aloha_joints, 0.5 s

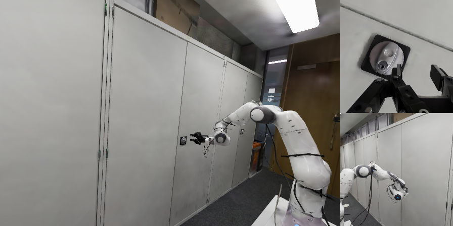R joints 1 27 -11 -110 127 122 -73, 778 19 501, 82 56 -9, -13 34 93, 48. Camera -48 903 832, 80 -59 -9, -58 -81 9
[0.011, 0.467, -0.184, -1.914, 2.217, 2.131, -1.283, 0.55]

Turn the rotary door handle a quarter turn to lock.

[-0.074, 0.625, -0.119, -1.868, 2.345, 2.002, -1.059, 0.55]
